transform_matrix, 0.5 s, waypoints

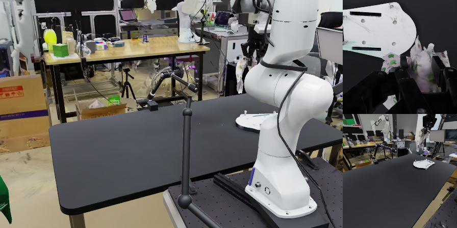R 493 -206 327, -1 1 -100, 1 100 1, 29. Camera -706 570 676, 87 -28 -40, -31 -95 0
matrix: -1.000 0.007 -0.007 0.493 0.007 1.000 0.006 -0.206 0.007 0.006 -1.000 0.327; gripper: 0.029

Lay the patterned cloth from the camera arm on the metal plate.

matrix: -1.000 0.006 -0.004 0.468 0.006 1.000 0.002 -0.318 0.004 0.002 -1.000 0.219; gripper: 0.000
